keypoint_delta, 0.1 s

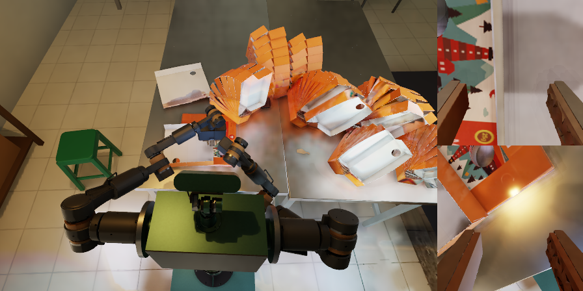R 51 1020 537, -11 95 29, 77 27 -57, 30. L -35 1130 682, 0 100 0, -100 0 -5, 36. Camera 1195, 0 86 51, 100 0 0

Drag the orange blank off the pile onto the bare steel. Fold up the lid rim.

R499499502508504497499500499 L500486500497500500506500500
